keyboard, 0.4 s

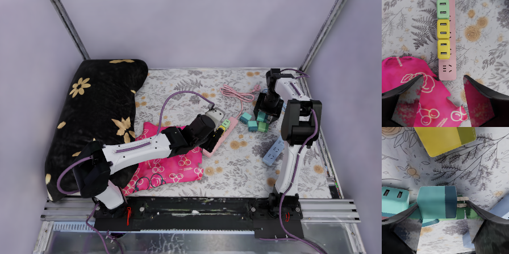R 325 918 587, 6 99 9, 92 -2 -39, 61. L 53 805 431, 48 64 60, 77 2 -64, 61. Camera 952, -2 86 51, 100 2 0

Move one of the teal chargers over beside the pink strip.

R> a46 r2 s47 k1 e28 l1 x41
